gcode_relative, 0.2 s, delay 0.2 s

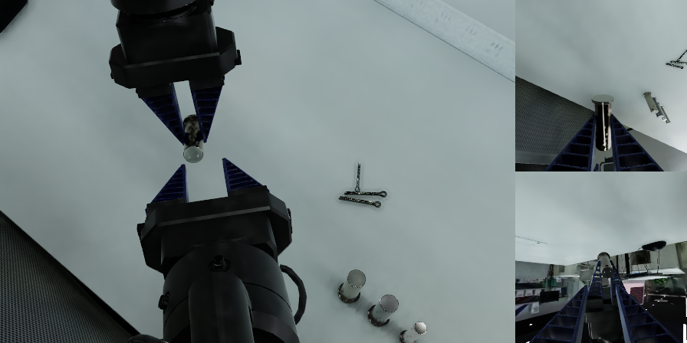R 335 -15 196, 54 60 -59, -75 66 -1, 38. L 374 40 155, -21 -32 -92, 73 -68 7, 20. Camera 177 -207 717, 33 27 -91, 63 -78 0

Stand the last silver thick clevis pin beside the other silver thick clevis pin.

T1 G91 G1 X-0.2 Y2.4 Z1.2 A0.4 B-0.2 C-0.3 S38.5
T2 G91 G1 X0.9 Y1.2 Z1.4 A-0.2 B0.6 C1.0 S7.4
